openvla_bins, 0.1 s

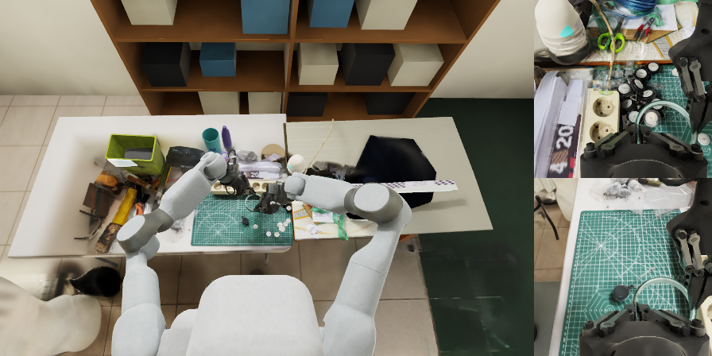R -53 141 1275, -54 38 75, -1 -90 44, 6. L -54 68 1308, 53 38 76, 1 89 -45, 6. Camera 1292, 1 -44 -90

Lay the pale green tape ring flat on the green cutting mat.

128 128 128 128 128 128 0 128 128 128 128 128 128 0
